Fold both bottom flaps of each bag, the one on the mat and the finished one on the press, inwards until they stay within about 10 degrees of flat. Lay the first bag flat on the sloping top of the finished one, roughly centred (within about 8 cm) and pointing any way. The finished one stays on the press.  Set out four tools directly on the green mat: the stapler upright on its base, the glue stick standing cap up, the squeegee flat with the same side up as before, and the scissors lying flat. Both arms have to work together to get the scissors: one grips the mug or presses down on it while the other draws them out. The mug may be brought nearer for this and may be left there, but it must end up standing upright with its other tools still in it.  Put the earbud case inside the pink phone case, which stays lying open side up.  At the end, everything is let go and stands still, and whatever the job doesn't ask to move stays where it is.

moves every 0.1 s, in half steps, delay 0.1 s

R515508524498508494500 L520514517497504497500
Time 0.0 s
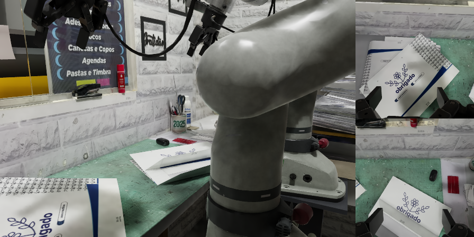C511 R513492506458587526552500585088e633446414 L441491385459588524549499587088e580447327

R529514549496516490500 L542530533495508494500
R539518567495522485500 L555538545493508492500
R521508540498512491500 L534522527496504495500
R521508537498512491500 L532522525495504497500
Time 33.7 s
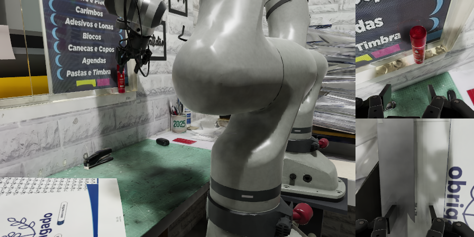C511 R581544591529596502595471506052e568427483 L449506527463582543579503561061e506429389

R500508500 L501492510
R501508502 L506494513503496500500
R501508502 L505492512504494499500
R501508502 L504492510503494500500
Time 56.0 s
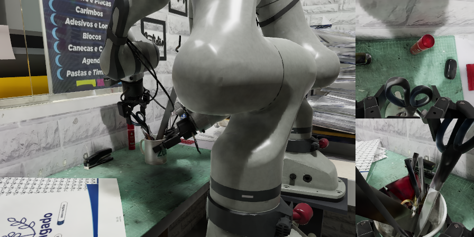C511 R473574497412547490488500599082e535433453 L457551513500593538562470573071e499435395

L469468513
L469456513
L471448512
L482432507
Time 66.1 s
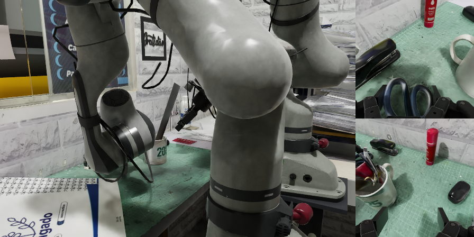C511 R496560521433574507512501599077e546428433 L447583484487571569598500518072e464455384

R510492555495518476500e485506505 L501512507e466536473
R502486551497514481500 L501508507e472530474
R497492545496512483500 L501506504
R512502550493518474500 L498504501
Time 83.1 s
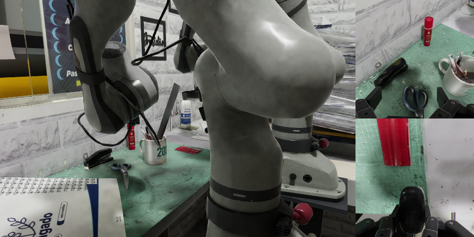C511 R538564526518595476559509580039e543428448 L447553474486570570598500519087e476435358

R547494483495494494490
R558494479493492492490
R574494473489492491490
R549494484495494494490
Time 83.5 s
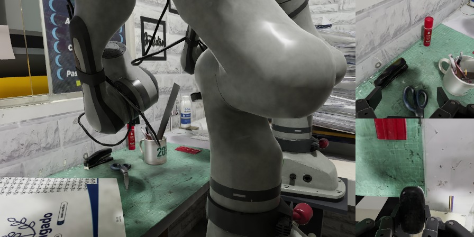C511 R549564521523593472556511582039e543428446 L447553474486570570598500519087e476435358

R547492483493492492490
R558492479492490491490
R573492471491492489490
R549494484495494494490
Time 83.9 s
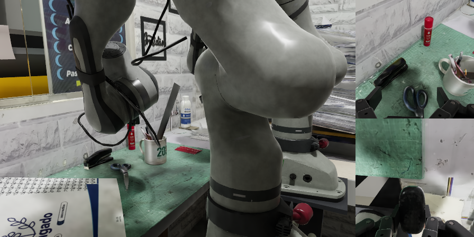C511 R560562516530590468553513584039e543428444 L447553474486570570598500519087e476435358

R548492482496494493490
R558492479495492491490
R576492471492492488490e497502487
R548496482493494492490e502500496
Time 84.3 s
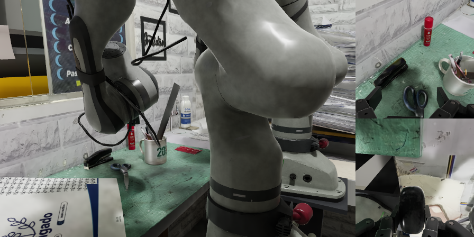C511 R572561512536587465550514586039e542429441 L447553474486570570598500519087e476435358

R546494486495494494490
R557494480493494492490
R574492473494492490490
R549494484496494493490
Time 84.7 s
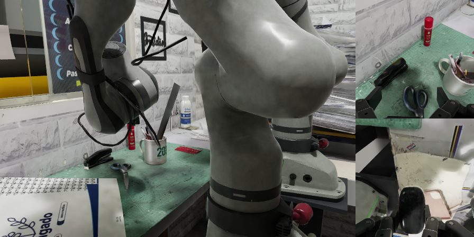C511 R583560507542583463547515587039e541430440 L447553474486570570598500519087e476435358

R539494490496494493490
R536494490495494494490
R539496487495496494490
R532496491
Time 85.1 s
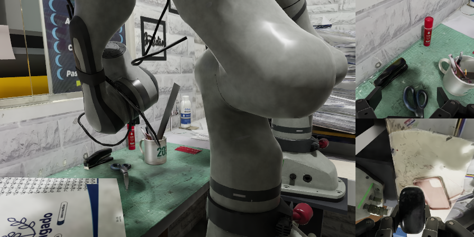C511 R591560504547579461544516588039e540431439 L447553474486570570598500519087e476435358

R524496495499496496490
R520496496
R517496496
R516496497499498498490
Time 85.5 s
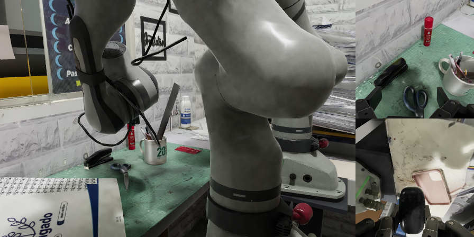C511 R596559502549578461543516589039e539431438 L447553474486570570598500519087e476435358

R516496497497498497490
R516498497
R513498497
R508498501
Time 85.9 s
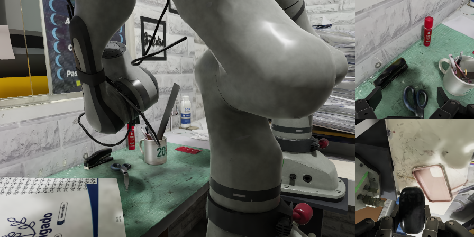C511 R598559501550577461543517589039e538432438 L447553474486570570598500519087e476435358

R505498503
R503498503
R503498503
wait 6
R518524500
R536548498
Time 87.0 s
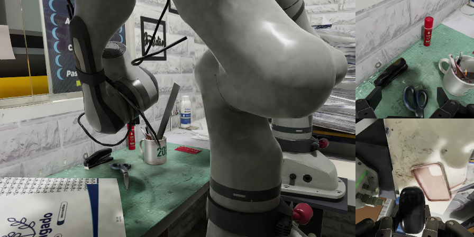C511 R599559501551577461543517589039e539432440 L447553474486570570598500519087e476435358

R547568496
R527540501
R521536503
R527546501
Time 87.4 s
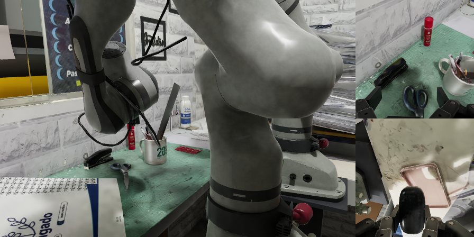C511 R607568501550577461543517589039e541430454 L447553474486570570598500519087e476435358

R530550498
R524540500
R510530505
R507528502
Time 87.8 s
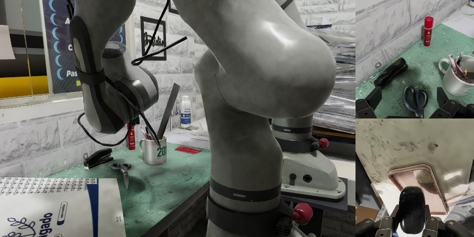C511 R612577501550577461543517589039e543431466 L447553474486570570598500519087e476435358

R511522501
R504512502
R501508502
R501504502
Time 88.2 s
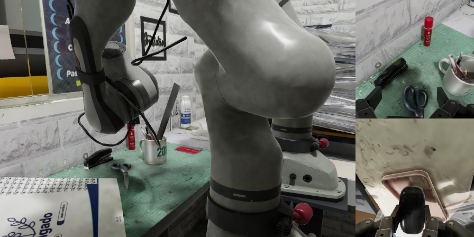C511 R614580501551577461543517589039e542433471 L447553474486570570598500519087e476435358

hold
R498502501502500499515
R498502501502498499515
R498500501502500499515
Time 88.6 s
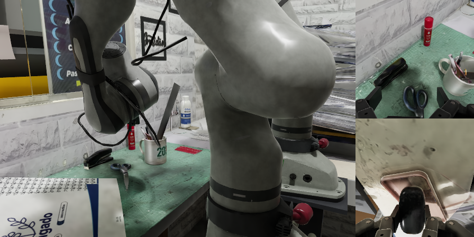C511 R614581501551577461542517589042e542433472 L447553474486570570598500519087e476435358

R500500500500500500509
hold
hold
R489480502
